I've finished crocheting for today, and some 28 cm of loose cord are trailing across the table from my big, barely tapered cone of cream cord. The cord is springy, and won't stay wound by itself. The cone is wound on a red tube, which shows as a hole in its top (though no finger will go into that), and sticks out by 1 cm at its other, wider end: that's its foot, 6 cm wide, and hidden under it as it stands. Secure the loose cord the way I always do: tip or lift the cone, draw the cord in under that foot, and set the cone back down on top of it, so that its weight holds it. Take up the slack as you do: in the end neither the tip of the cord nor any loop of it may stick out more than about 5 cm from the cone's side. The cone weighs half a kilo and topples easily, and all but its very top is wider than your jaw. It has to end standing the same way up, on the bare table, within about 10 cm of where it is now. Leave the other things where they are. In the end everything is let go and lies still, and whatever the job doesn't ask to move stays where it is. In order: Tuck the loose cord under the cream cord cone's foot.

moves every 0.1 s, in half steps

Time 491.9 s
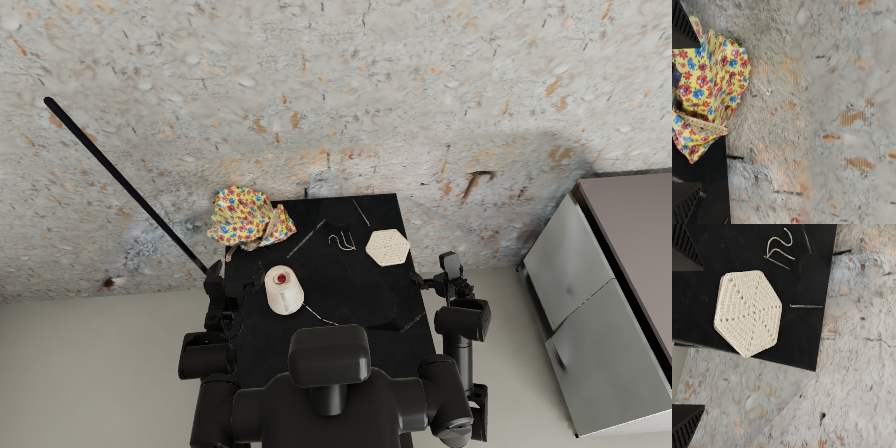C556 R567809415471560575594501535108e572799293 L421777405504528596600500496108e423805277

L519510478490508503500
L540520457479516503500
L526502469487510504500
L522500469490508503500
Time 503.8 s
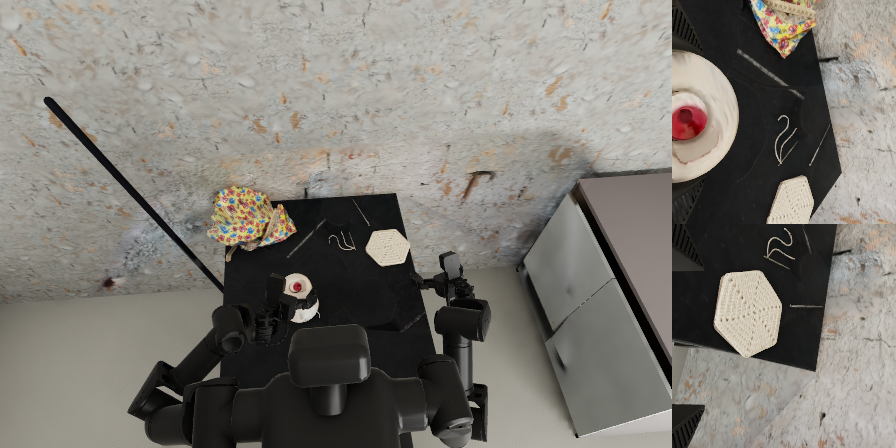C556 R567809415471560575594501535108e572799293 L463807396524562575595500470100e383785297

L500502500498500500514
L500502500498500500509
L500500500500500500507
hold
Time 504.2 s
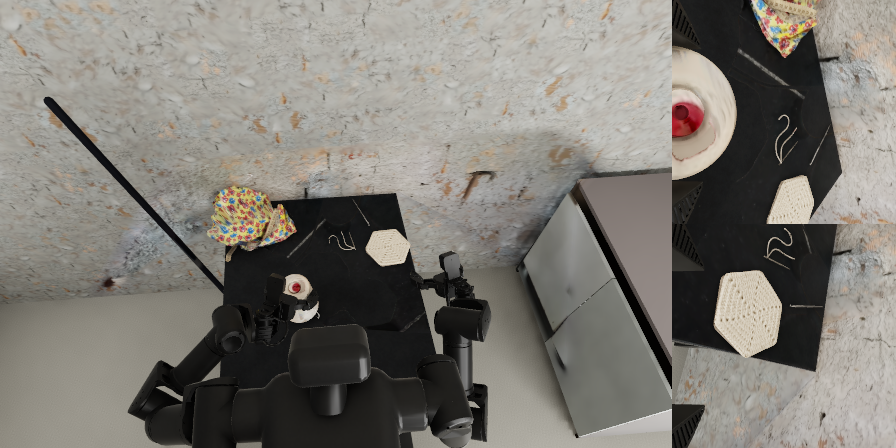C556 R567809415471560575594501535108e572799293 L463807396524562575595500470107e383785297

hold
hold
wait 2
L497470494
L496438485
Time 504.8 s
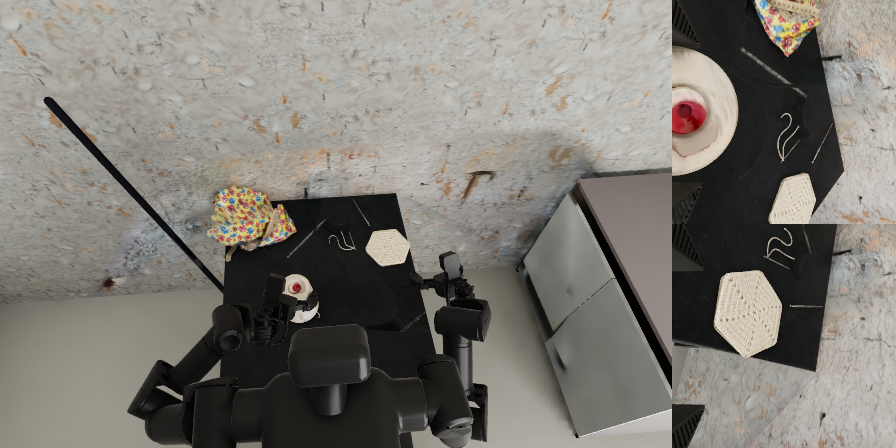C556 R567809415471560575594501535108e572799293 L464806394524563574595499470108e383784297

L489412476
L484408466
L480418455
L476428449
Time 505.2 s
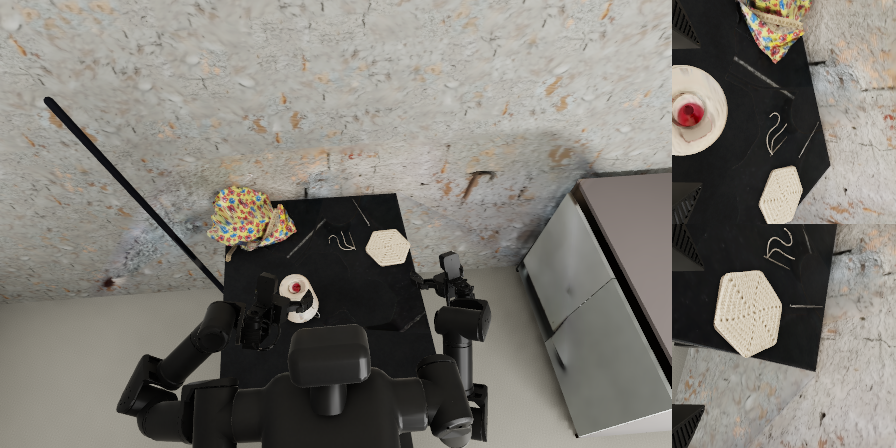C556 R567809415471560575594501535108e572799293 L461789387524563574595499470108e378779300

L486460470
L495488493
hold
hold
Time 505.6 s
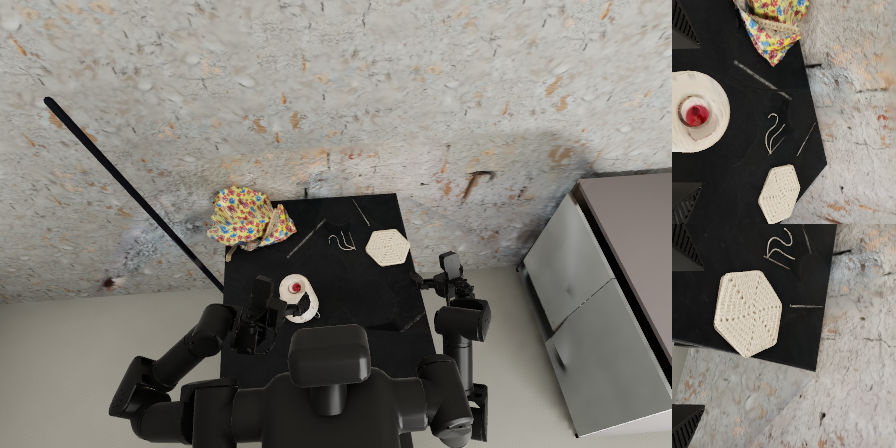C556 R567809415471560575594501535108e572799293 L459784383524562575595500469108e375776298

hold
hold
hold
hold
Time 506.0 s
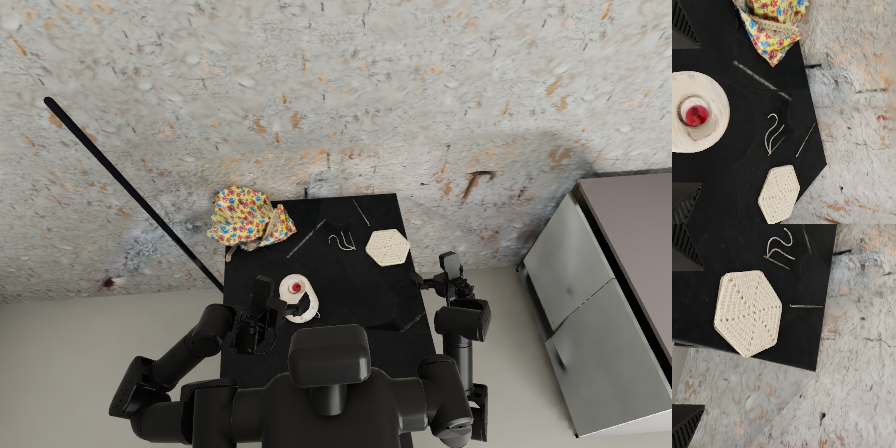C556 R567809415471560575594501535108e572799293 L459784383524562575595500470108e375776298

hold
hold
hold
hold
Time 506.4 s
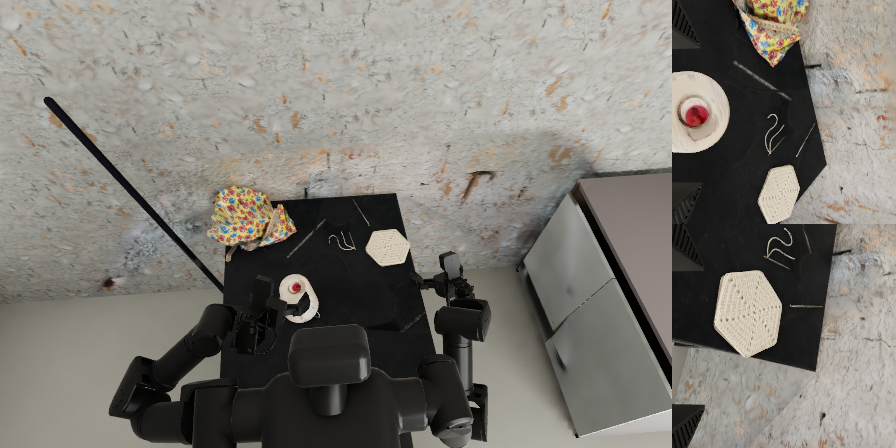C556 R567809415471560575594501535108e572799293 L459784383524562575595500470108e375776298

hold
hold
hold
hold
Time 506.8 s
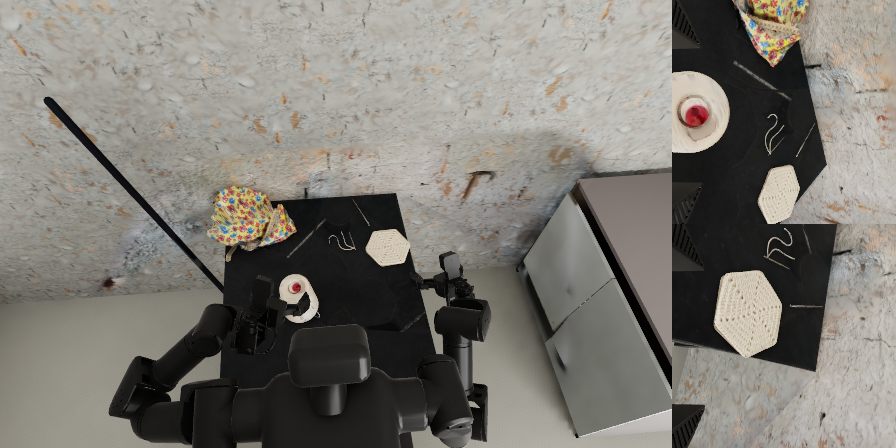C556 R567809415471560575594501535108e572799293 L459784383524562575595500470108e375776298

done
